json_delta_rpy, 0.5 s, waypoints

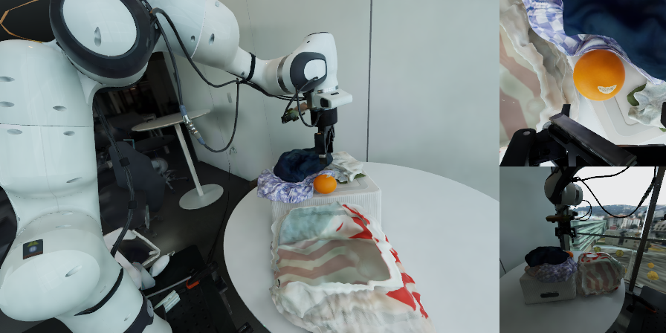R 653 46 281, 0 -1 -100, 86 51 -1, 88. Camera 190 -397 564, 37 84 -39, 86 -47 -20

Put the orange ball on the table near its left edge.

{"arm": {"position": {"x": -11.5, "y": 3.3, "z": -78.7}, "rotation": {"roll": -1.6, "pitch": -7.2, "yaw": -13.7}}}
